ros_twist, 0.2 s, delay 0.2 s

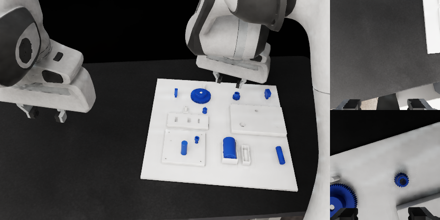R 595 -244 82, 0 1 -100, -46 -89 -1, 46. L 332 191 257, 0 0 -100, -26 -97 0, 43. Camera -121 3 710, 70 -6 -71, -8 -100 0

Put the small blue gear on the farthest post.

right_twist: {linear: {x: 0.003, y: -0.015, z: -0.012}, angular: {x: 0.00, y: 0.00, z: 0.00}}
right_gripper: {position: 0.033}
left_twist: {linear: {x: 0.000, y: 0.000, z: 0.000}, angular: {x: 0.00, y: 0.00, z: 0.00}}
left_gripper: {position: 0.043}
